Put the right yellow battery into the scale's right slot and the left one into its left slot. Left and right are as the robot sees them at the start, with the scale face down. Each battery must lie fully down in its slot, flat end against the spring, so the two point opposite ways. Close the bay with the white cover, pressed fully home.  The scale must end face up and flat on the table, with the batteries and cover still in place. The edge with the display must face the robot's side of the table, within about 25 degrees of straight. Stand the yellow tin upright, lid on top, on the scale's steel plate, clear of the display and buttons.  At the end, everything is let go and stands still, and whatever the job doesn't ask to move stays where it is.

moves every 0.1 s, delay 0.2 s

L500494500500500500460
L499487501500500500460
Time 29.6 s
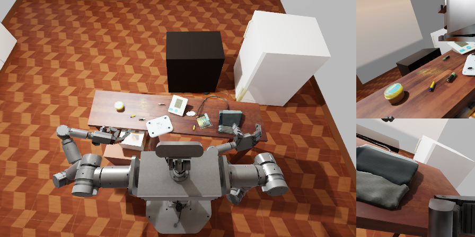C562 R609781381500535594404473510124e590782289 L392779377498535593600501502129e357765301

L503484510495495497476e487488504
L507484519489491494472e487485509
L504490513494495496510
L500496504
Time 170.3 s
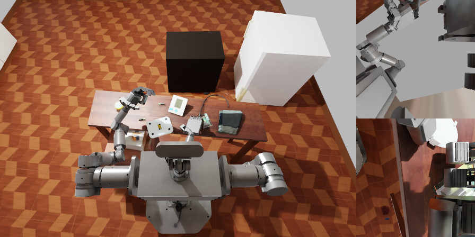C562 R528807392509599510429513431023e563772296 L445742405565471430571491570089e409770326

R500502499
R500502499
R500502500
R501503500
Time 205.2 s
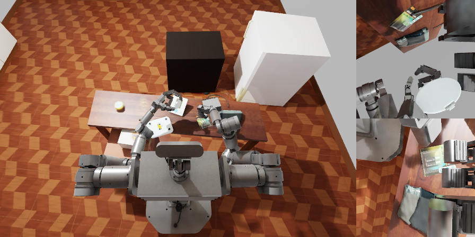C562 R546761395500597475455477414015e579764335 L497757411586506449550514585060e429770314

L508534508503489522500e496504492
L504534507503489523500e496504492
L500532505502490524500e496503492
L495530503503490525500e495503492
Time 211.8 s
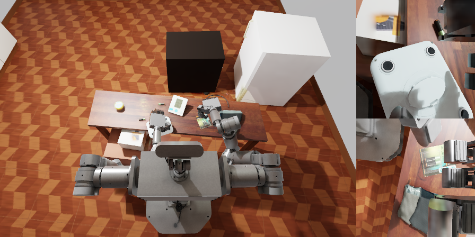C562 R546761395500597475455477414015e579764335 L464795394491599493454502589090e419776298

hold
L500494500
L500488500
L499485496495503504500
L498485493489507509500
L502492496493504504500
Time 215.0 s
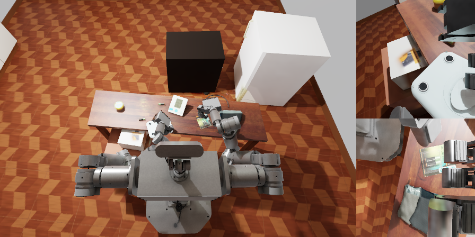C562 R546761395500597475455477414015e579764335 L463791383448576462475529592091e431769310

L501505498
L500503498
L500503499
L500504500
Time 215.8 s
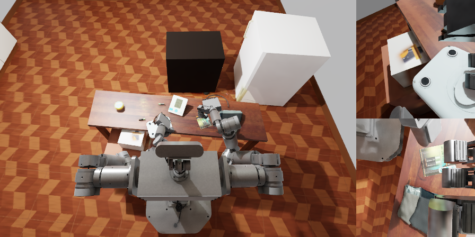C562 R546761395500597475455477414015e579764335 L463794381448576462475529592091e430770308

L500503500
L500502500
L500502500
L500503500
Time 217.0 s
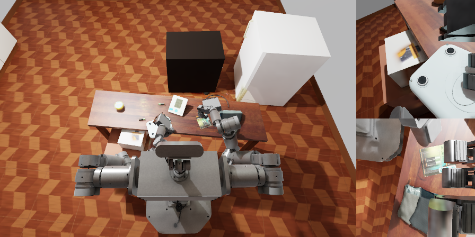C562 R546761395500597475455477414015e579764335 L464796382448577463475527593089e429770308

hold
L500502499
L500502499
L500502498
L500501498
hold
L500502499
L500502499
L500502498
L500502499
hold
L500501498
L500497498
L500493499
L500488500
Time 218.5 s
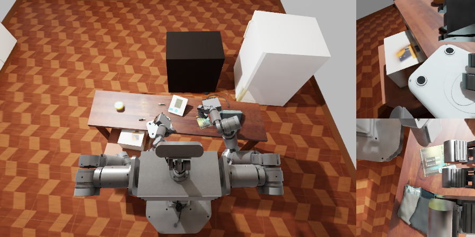C562 R546761395500597475455477414015e579764335 L464796382447577464475527593089e429770308

L500483502
L498483508
L496484514
L497490511
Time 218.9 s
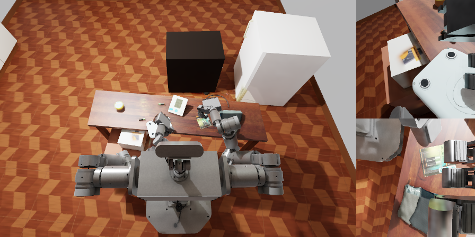C562 R546761395500597475455477414015e579764335 L463790383448576462475529592091e431769310

L499496505
L499499503
L499499503
L499499503
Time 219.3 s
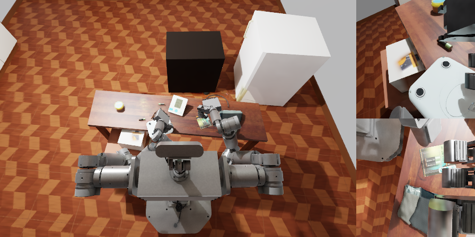C562 R546761395500597475455477414015e579764335 L462788386448577462475529592091e432767313

L499499502
L499499502
L499499502
L500499502
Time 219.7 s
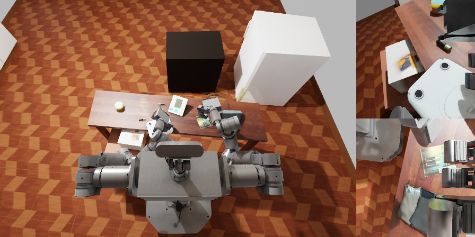C562 R546761395500597475455477414015e579764335 L462787387448577462475529592091e432767313

L500499502
L499499502
L499500502
L500499502
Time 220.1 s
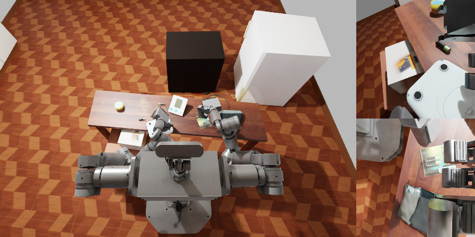C562 R546761395500597475455477414015e579764335 L461787388448577462475529592091e432767314

L500499502
L499499502
hold
hold
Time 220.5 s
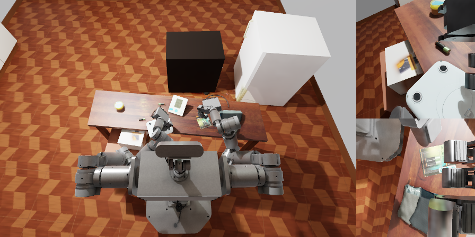C562 R546761395500597475455477414015e579764335 L461786389448576462475529592091e432766314

hold
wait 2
R500506500500500500537
R500512500500500500537
R501514500500500499514
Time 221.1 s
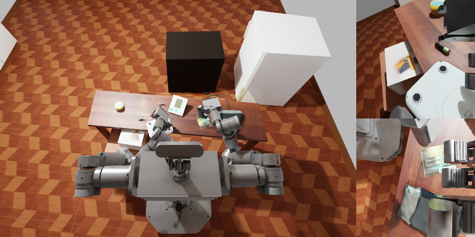C562 R546762395500597474455477414025e579765334 L461786389448576462475529592091e432766315

R500514500
R500512500
R500512500500500500538
R500513500500500500538
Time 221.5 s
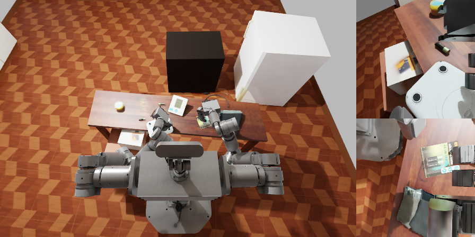C562 R547768395501597474455477414050e582768331 L461786389448576462475529592091e432766315

R501514500500500500514
R501514500
R500514500
R500513500e500507488
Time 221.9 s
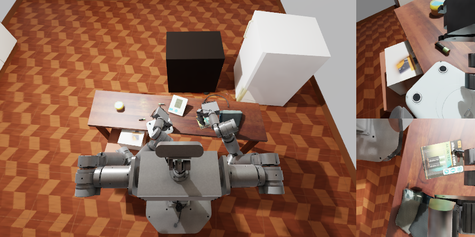C562 R547773395500597475455477414085e584771328 L461786389448576462475529592091e432766315

R500507500e497504491
R500506500500500500538
R500509500500500500538
R500510499500500500514
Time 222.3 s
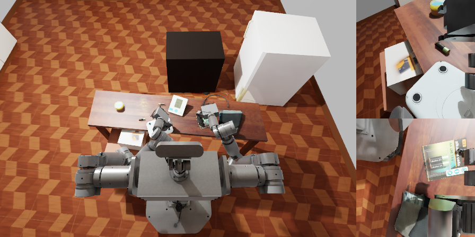C562 R546778395500597475455478413108e585773324 L461786389448576462475529592091e432766315

R500508500
R501507500
R500507500
R500507500
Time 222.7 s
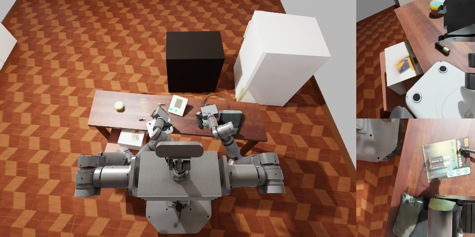C562 R546781395500597475455478413121e586774322 L461786389448576462475529592091e432766315

R500505500e497503493
R500505500e496502492
R500505500
R500504500
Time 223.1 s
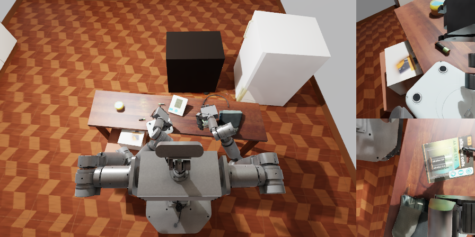C562 R546784395500597475455478414121e587775319 L461786389448576462475529592091e432766315

R500503500
R500503500
R500503500
R500503500
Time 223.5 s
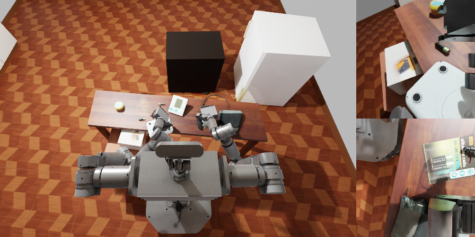C562 R546785395500597475455478413121e587776318 L461786389448576462475529592091e432766315

R500503500
R501503500
R500502500e496501495
R500502500e495501495
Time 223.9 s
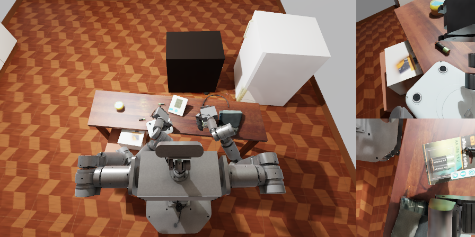C562 R546787395500597475455478413121e587776317 L461786389448576462475529592091e432766315

R500503500
R500503500
R500502500
R500502500
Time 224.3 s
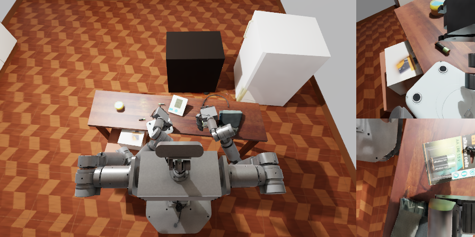C562 R546788395500597475455478413121e587777316 L461786389448576462475529592091e432766315

R500502500
R500502500
hold
hold
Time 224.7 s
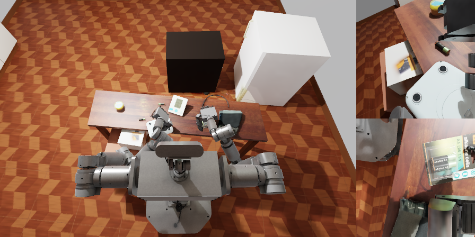C562 R546788395500597475455478413121e587777315 L461786389448576462475529592091e432766315

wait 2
R500501500
R500501501
R500502502
R500502502
R501502502
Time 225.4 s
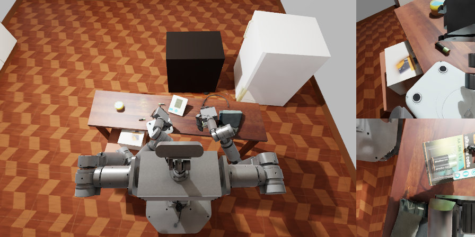C562 R546789395501597475455478414121e587777315 L461786389448576462475529592091e432766315

R501501502
R500501502
hold
R500502501
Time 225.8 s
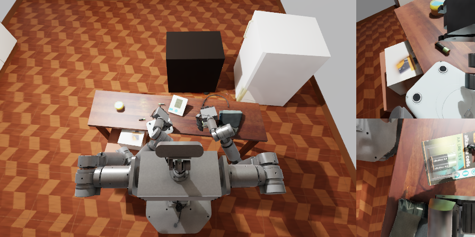C562 R547790396501597475455478414121e587777315 L461786389448576462475529592091e432766315

R500502502
R500502502
R501502502
R501502502
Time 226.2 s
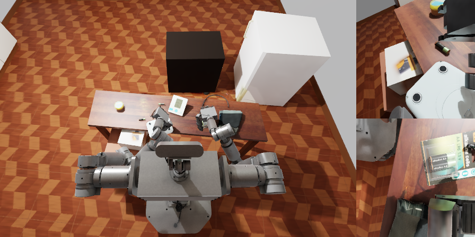C562 R547790396501597475455478414121e588777316 L461786389448576462475529592091e432766315

R500501502
R500501502
hold
R500502501
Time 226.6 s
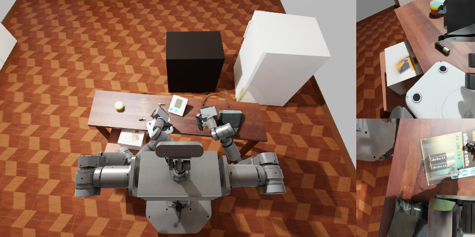C562 R547791397501597475455478414121e588777316 L461786389448576462475529592091e432766315

R500502502
R500502502
R500502502
R500502502
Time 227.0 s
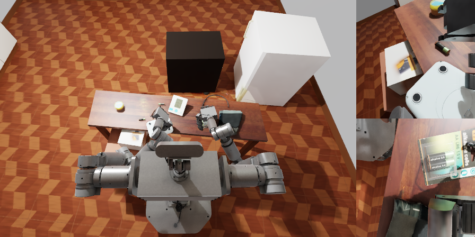C562 R547792398501597475455478414121e588777316 L461786389448576462475529592091e432766315

R500501502
R501501502
hold
R500502501
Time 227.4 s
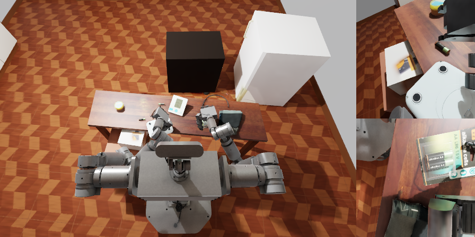C562 R547792399501597475455478414121e589777316 L461786389448576462475529592091e432766315

R500502501
R500502501
R500502501
R500502501
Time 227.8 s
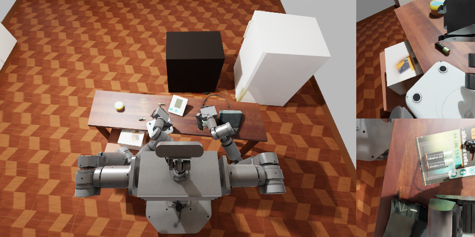C562 R547793399501597475455478414121e589777316 L461786389448576462475529592091e432766315

R500503502
R500503502
hold
R500501500
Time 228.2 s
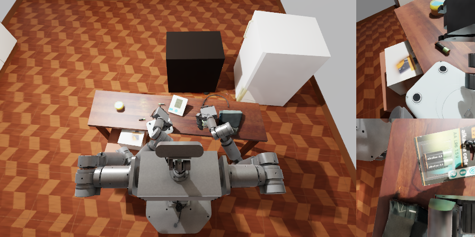C562 R547794400501597475455478414121e589777316 L461786389448576462475529592091e432766315

R500502500
R500503500
R500503500
R500502501
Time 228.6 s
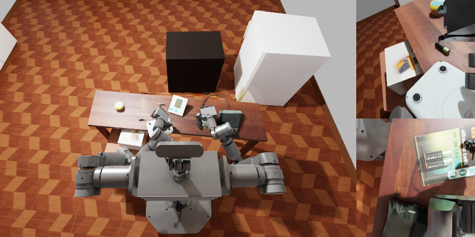C562 R547794400500597475455478413121e589777316 L461786389448576462475529592091e432766315

R501502501
R500503500
R500502500
R500502500
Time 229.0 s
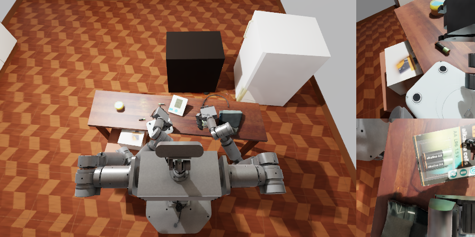C562 R547795400500597475455478414121e590777316 L461786389448576462475529592091e432766315

R500503500
R500503501
R500503501
R500502500
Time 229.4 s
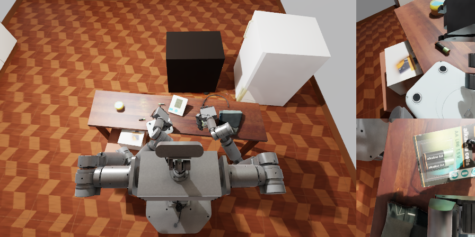C562 R547796400500597475455478414121e590778315 L461786389448576462475529592091e432766315

R500502500
R500503500
R500503500
R500502500
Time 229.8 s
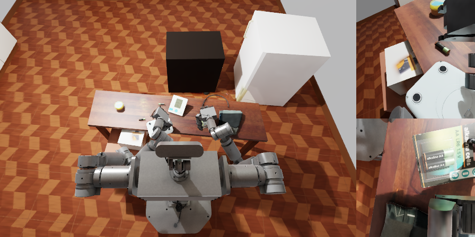C562 R547797400500597475455478413121e590778315 L461786389448576462475529592091e432766315

R500502501
R500503501
R500503500
R499502500
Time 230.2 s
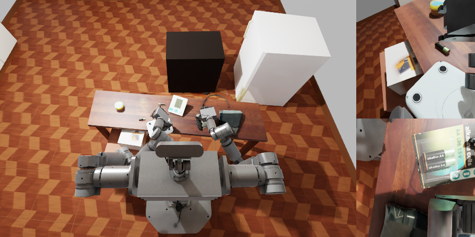C562 R547798400500597475455478413121e590778315 L461786389448576462475529592091e432766315

hold
R498501500
R497500501
R498500501
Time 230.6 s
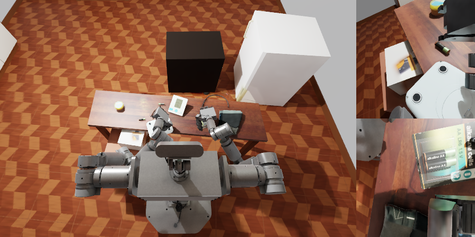C562 R547799400501597475455478414121e590778315 L461786389448576462475529592091e432766315

R498501500
hold
R498500500
R498500501
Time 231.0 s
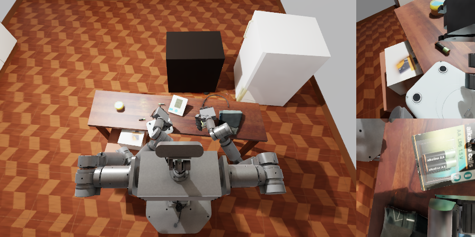C562 R546799400501597475455478414121e590778315 L461786389448576462475529592091e432766315

R497500501
R498500501
R498501501
R497501501
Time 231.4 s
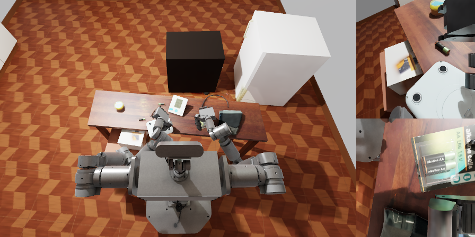C562 R546799401501597474455478414121e589778315 L461786389448576462475529592091e432766315

R498500501
R498500501
R498500501
R498500501
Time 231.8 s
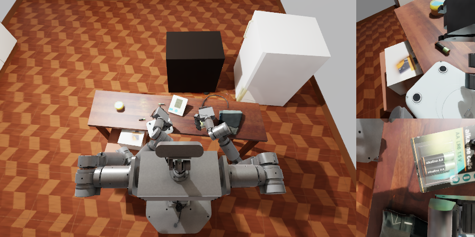C562 R545799401501597475455478414121e588777315 L461786389448576462475529592091e432766315

R498501501
R498501501
R500500500
R500500500
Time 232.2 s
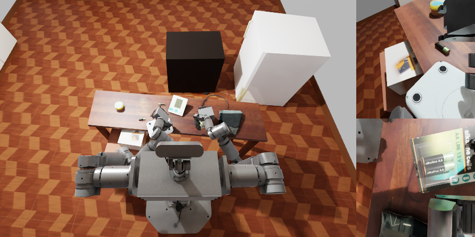C562 R544799402501597475455478414121e588777315 L461786389448576462475529592091e432766315

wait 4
R500496500
R501491500
R502482499
R503475499
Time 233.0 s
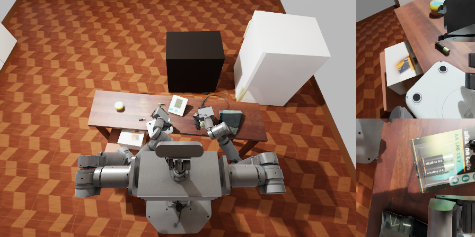C562 R544798402500597475455478414121e587777316 L461786389448576462475529592091e432766315

R505469496
R507466493
R511462488
R515459484
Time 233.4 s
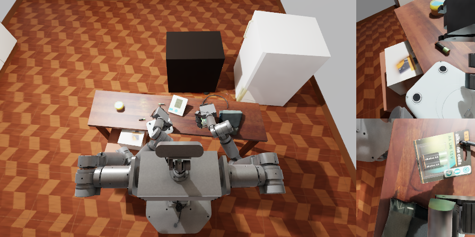C562 R546785400501597475455478414122e585774321 L461786389448576462475529592091e432766315

R516458483
R515458483
R515458483
R516458483
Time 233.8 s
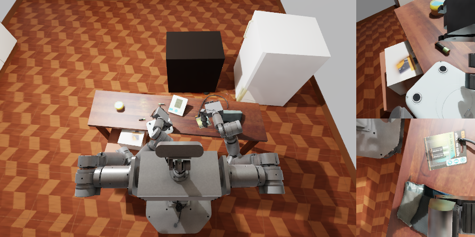C562 R553767392501597475455478414122e581770328 L461786389448576462475529592091e432766315

R509476491
R501494498
hold
hold
